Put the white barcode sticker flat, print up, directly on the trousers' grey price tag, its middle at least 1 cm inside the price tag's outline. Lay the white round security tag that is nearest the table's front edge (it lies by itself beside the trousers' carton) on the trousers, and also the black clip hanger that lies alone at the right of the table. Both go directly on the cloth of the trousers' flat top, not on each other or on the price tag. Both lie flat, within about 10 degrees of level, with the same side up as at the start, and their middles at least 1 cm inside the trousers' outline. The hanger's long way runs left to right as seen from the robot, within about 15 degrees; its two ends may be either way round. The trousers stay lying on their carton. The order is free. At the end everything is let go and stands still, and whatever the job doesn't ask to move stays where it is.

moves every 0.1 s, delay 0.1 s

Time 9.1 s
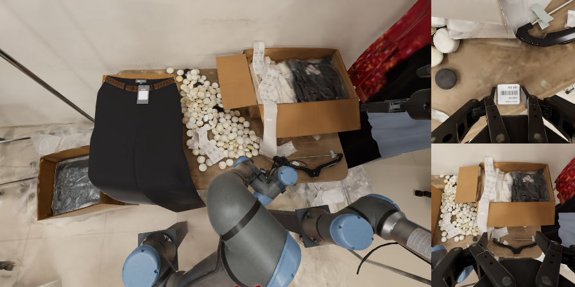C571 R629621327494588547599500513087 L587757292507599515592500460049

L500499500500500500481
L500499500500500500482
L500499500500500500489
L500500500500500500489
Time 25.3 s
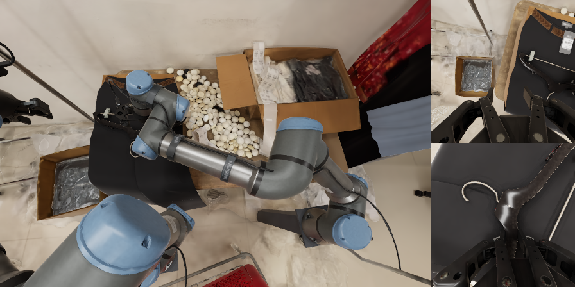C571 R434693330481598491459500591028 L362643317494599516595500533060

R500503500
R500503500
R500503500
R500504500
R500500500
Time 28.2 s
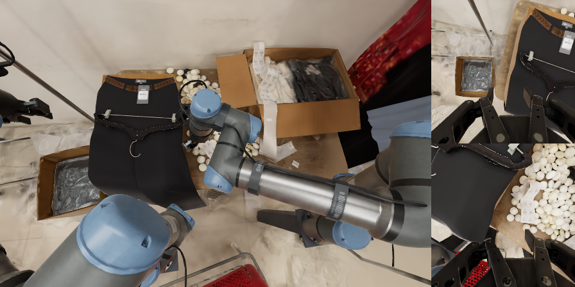C571 R492679309490599497580510559054 L362643317494599516595500533060

R536524484497537498500
R529533486497537498500
R513552490498536499500
R503563493499534499500
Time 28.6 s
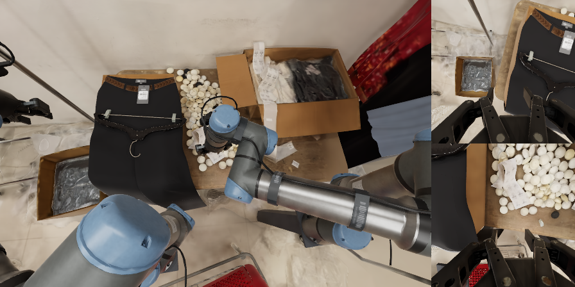C571 R504689303492600497598509516054 L362643317494599516595500533060

R493573497500530500500
R491575498500527500500
R487576499500520500500
R485575499500515500500
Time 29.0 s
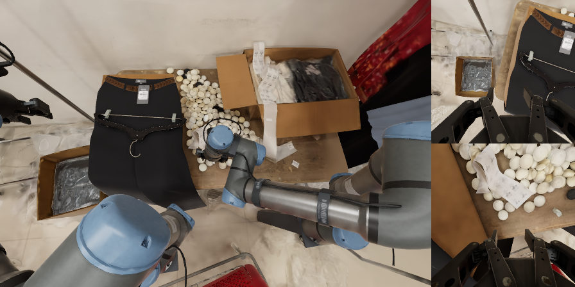C571 R502715302491600500597509479054 L362643317494599516595500533060

R485568499500507500500
R486562500500503500500
R489544500
R492531500
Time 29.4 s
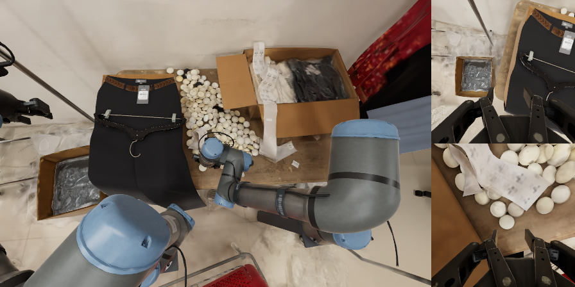C571 R497739301491600501595508470054 L362643317494599516595500533060

R496513500
R498505500
hold
hold
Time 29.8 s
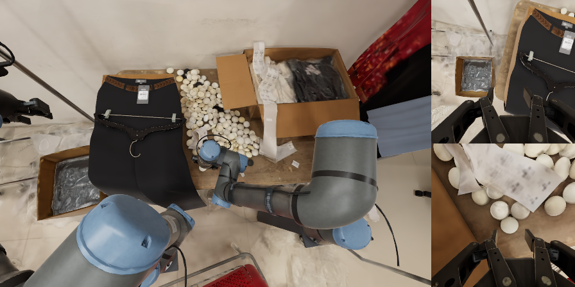C571 R496745301491600501595508470054 L362643317494599516595500533060

hold
R499509501
R499520502
R498525501
R499522501
R498518501
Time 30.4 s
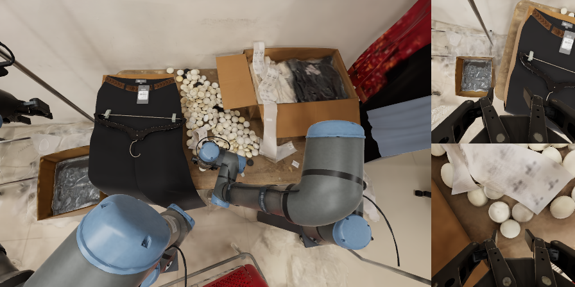C571 R495751302491600501595509470054 L362643317494599516595500533060

R499517501
R499510501500501500474
R500504500500501500474
R500499500500501500474
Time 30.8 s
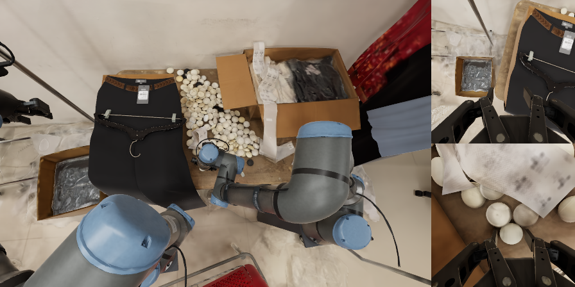C571 R495756302491600501595508469048 L362643317494599516595500533060

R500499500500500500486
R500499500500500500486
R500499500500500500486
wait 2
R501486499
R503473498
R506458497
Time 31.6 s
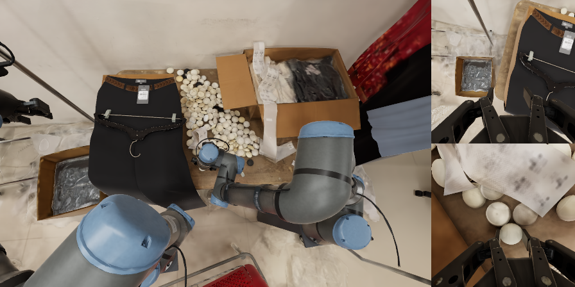C571 R495753302492600501595508469043 L362643317494599516595500533060

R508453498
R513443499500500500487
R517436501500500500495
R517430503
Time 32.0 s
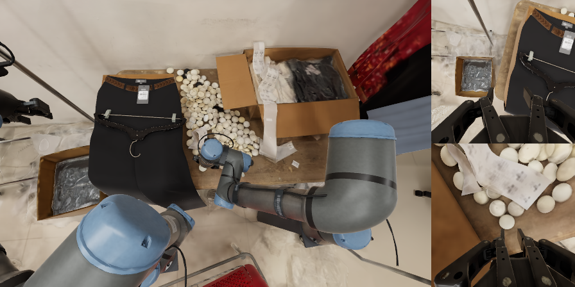C571 R498735301492600501595508469027 L362643317494599516595500533060

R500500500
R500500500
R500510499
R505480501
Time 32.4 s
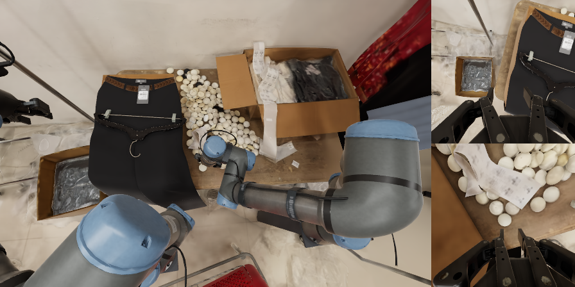C571 R500728301492600501595508469029 L362643317494599516595500533060

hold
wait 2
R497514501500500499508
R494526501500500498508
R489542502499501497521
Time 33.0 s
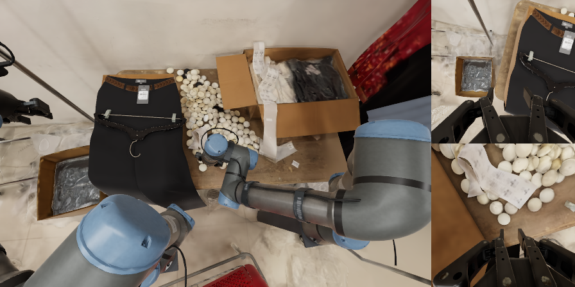C571 R500727301492600501595508469032 L362643317494599516595500533060

R487547501499501497514
R489547501499501498516
R492541500
R494530500
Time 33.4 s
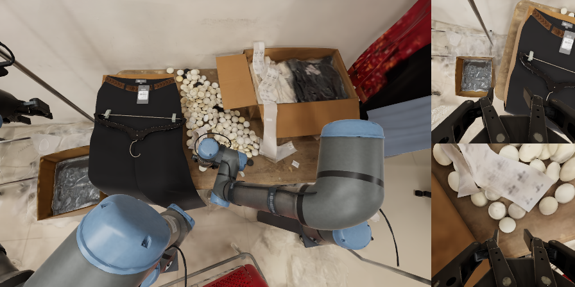C571 R497743302495600500595505468051 L362643317494599516595500533060

R495523500
R498512500
R499506500
hold
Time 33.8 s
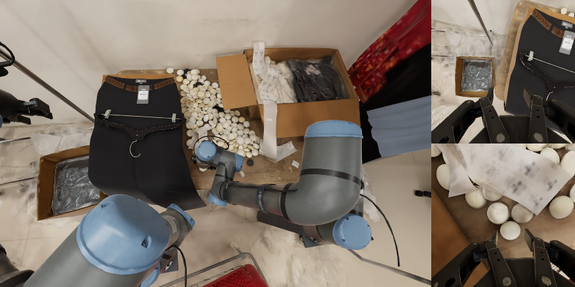C571 R495751302495600500595505468053 L362643317494599516595500533060

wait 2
R500501499
R500502499500500499500
R499503499
R500503499
R500503499
R500503499
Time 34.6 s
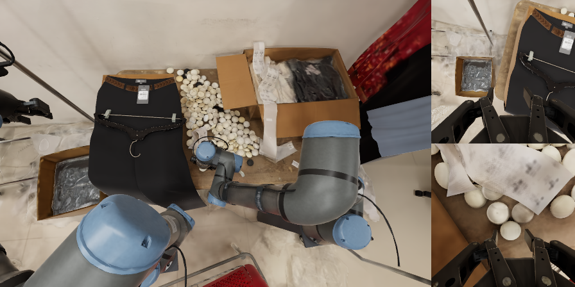C571 R495752302496600500595504468053 L362643317494599516595500533060

R500503499
R500503500
R500503500
R500503500
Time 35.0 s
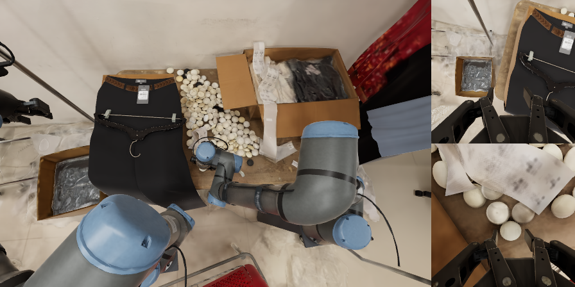C571 R495753301496600500595504468053 L362643317494599516595500533060

R500503500
R500503500
R500503500
R500502500
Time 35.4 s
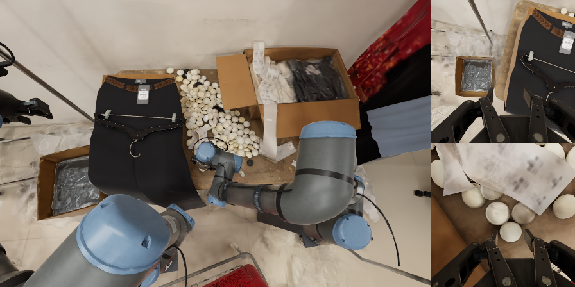C571 R495754301496600500595504468053 L362643317494599516595500533060

R500503500
R500503500
R500503500
R500502500
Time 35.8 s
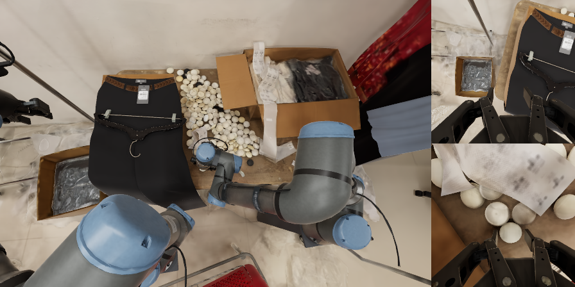C571 R495755301496600500595504468053 L362643317494599516595500533060

R500502500
R500503500
R500503500
R500503500
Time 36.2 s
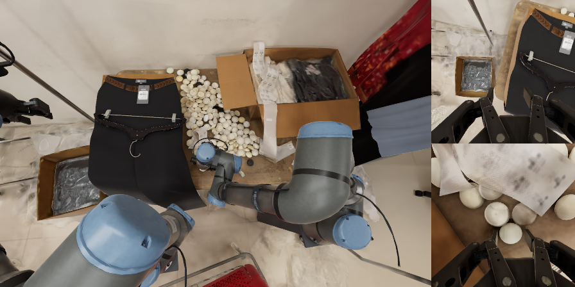C571 R495756301496600500595504468053 L362643317494599516595500533060

R500503500
R500503500
R500503500
R500502500
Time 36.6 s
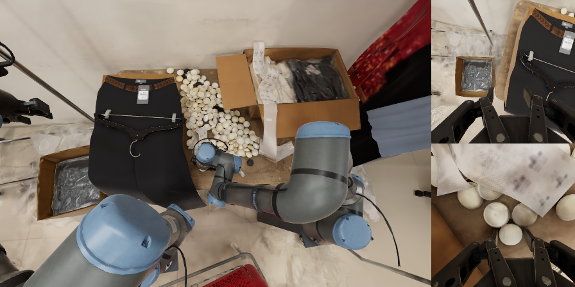C571 R495757301496600500595504468053 L362643317494599516595500533060

R500502500
R499502500
R500503500
R500503500
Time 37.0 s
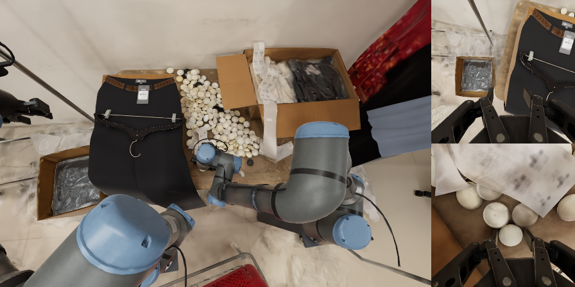C571 R495757301496600500595504468053 L362643317494599516595500533060

R500503500
R500503500
R500500500
hold
R500499500
R500499500
hold
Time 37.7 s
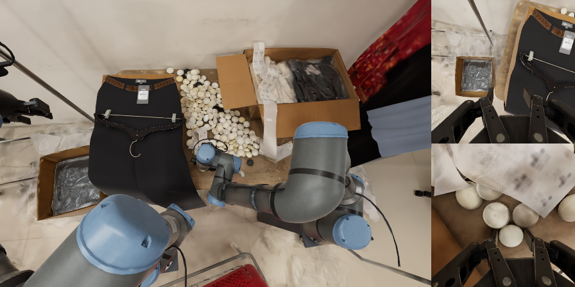C571 R495758301496600500595504468053 L362643317494599516595500533060

hold
R500498500
R500498500500500500475
R500499500500500500475
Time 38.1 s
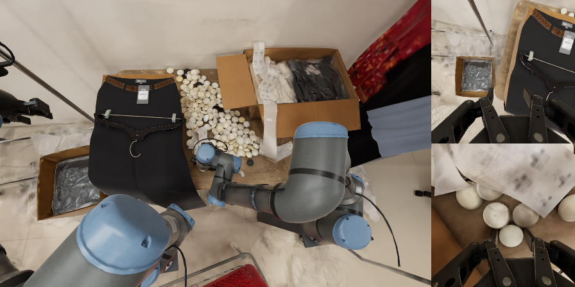C571 R495758301496600500595504468053 L362643317494599516595500533060

R500500500500500500476
R500500500500500500486
R500500500500500500486
R500500500500500500486
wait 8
R500486499
R501473497
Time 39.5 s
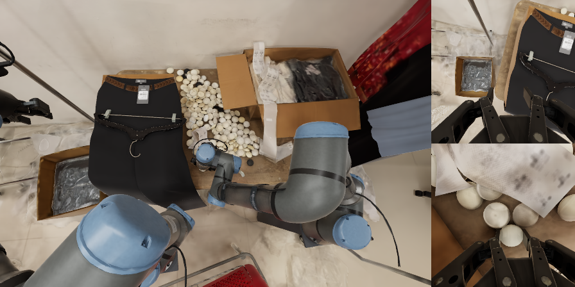C571 R495757301496600500595504468042 L362643317494599516595500533060

R505457497
R508453498
R513442500
R517435502
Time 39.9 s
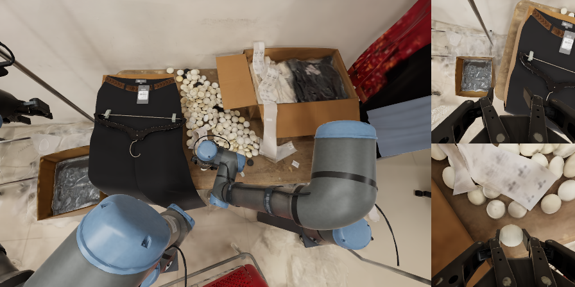C571 R497742300496600500595504468042 L362643317494599516595500533060

R517429503
R514428503
R506428504
R500426505
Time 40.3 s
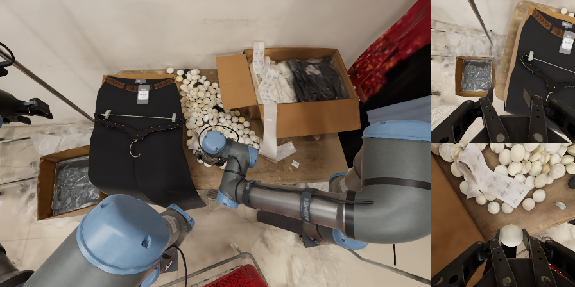C571 R502717301496600500595503468042 L362643317494599516595500533060

R489428507
R482430508
R463444512
R450457515
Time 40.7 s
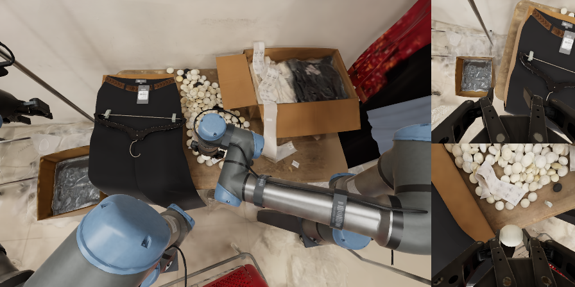C571 R498691304496600500595504468042 L362643317494599516595500533060

R436480518
R432494517
R431503517
R433504517
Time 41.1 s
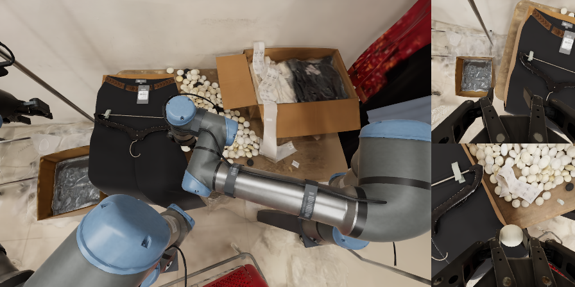C571 R475683310496600500595504468042 L362643317494599516595500533060

R445511514
R456516510
R470522507
R475524506
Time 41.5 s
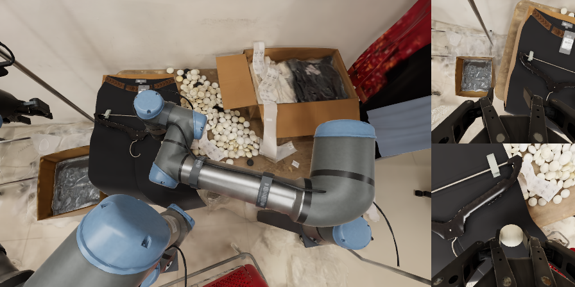C571 R456687314496600500595504468042 L362643317494599516595500533060

R483523504
R486520502
R493512501
R496506500
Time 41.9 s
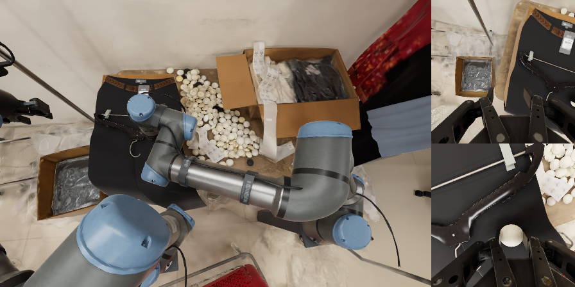C571 R450694316496600500595504468042 L362643317494599516595500533060

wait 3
R500502500
R500503500
R500503500
R500503500
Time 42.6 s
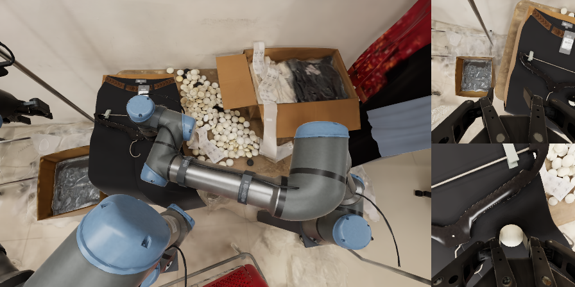C571 R449695316496600500595504468042 L362643317494599516595500533060

R500503500
R500503500
R500503500
R501503500
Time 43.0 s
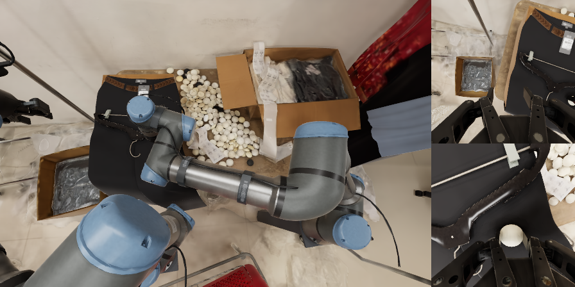C571 R449696316496600500595504468042 L362643317494599516595500533060

R501503500
R501503500
R501504500
R501504500
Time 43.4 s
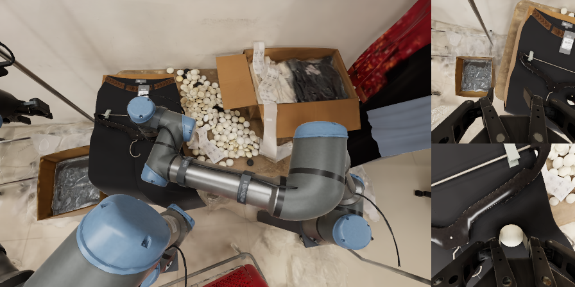C571 R449697316496600500595504468042 L362643317494599516595500533060

R501503500
R500503500
R501504500
R500500500
hold
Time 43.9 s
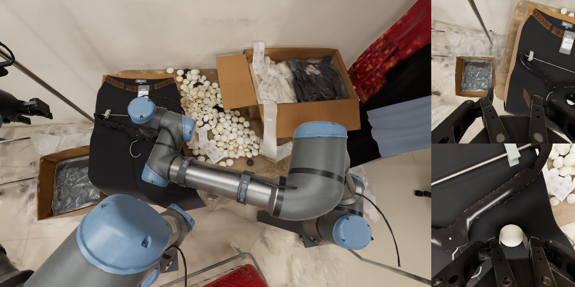C571 R449697316496600500595504468042 L362643317494599516595500533060

hold
hold
R501500500500500500520
R501499500500500500520
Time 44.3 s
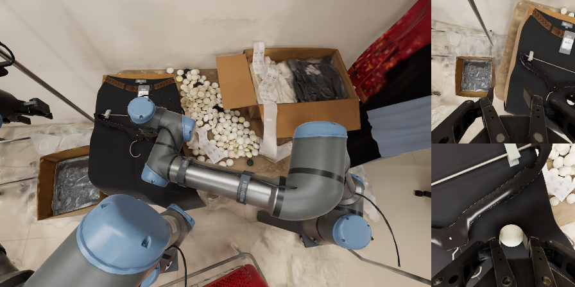C571 R449697316496600500595504468042 L362643317494599516595500533060

R501499500500500500520
R500497500500500500511
R500482500
R501467500
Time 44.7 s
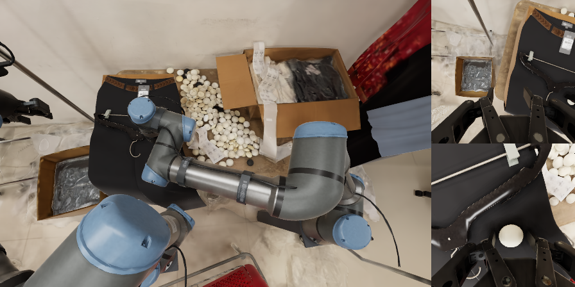C571 R449697316497600500595503468062 L362643317494599516595500533060

R515450499
R528443497
R549447495
R559456495
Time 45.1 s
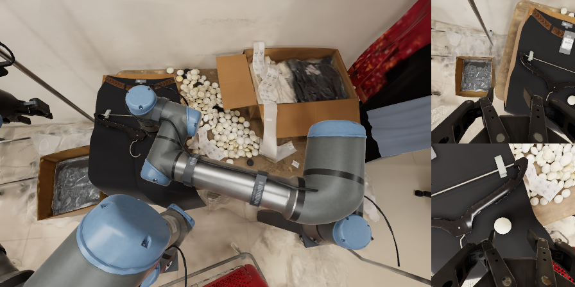C571 R455680315496600500595503468062 L362643317494599516595500533060

R562465495
R555468496
R540477497
R528483498
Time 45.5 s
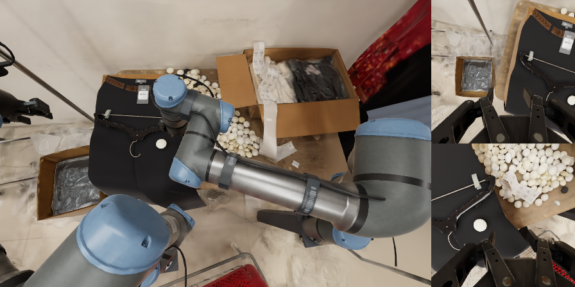C571 R476668313496600500595504468062 L362643317494599516595500533060

R513492499
R506496500
hold
hold
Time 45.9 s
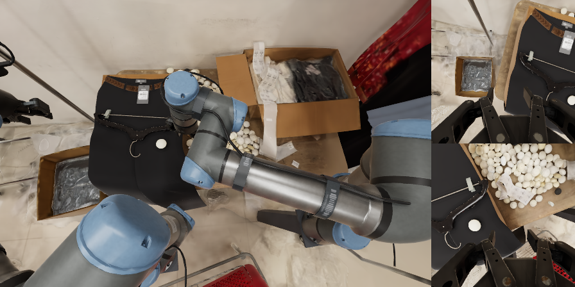C571 R481665312496600500595504468062 L362643317494599516595500533060

hold
hold
hold
hold
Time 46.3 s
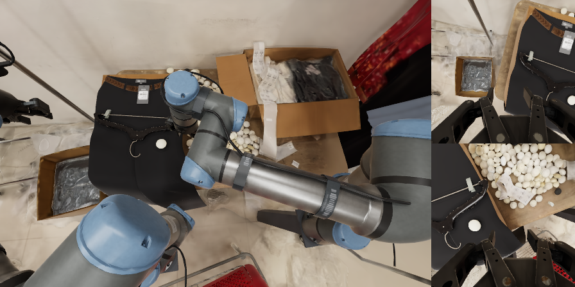C571 R481665313496600500595504468062 L362643317494599516595500533060

hold
hold
hold
hold
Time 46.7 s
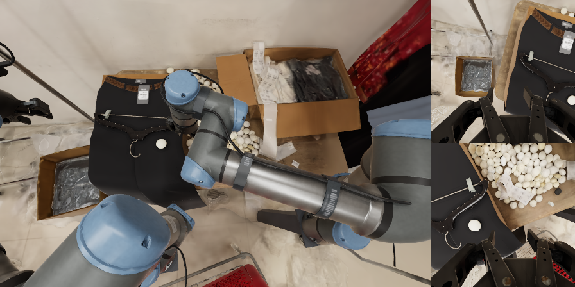C571 R481664313496600500595504468062 L362643317494599516595500533060

hold
hold
hold
hold
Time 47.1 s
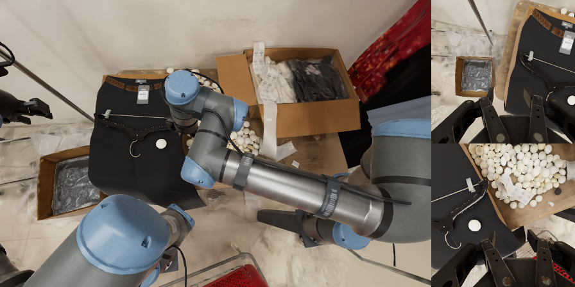C571 R481664313496600500595504468062 L362643317494599516595500533060

done
